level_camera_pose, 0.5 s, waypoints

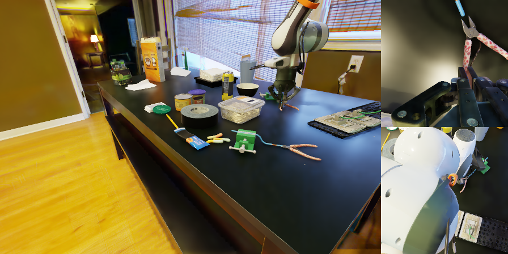R 390 304 778, 0 100 -5, 84 -3 -55, 6. Camera 327, -2 45 89, 100 5 0
R598576445500600495584497445006

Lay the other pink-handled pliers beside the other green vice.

R598578446500600495584497446000
